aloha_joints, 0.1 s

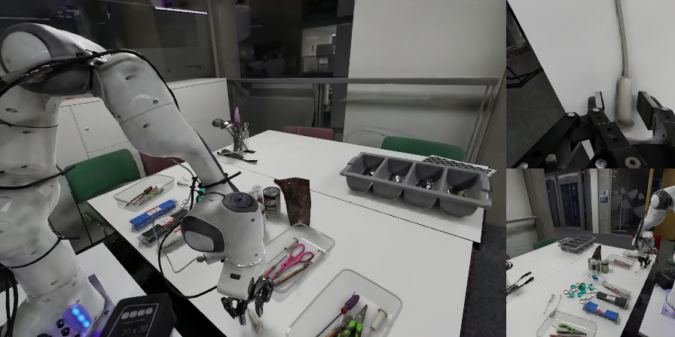R joints -26 22 -20 -141 24 160 44, 300 -358 29, -1 1 -100, 93 -35 -1, 40. Camera 27 -674 627, 65 64 -41, 68 -73 -7
[-0.458, 0.390, -0.341, -2.462, 0.421, 2.789, 0.768, 0.45]

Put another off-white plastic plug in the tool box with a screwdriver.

[-0.475, 0.419, -0.318, -2.443, 0.464, 2.814, 0.725, 0.46]
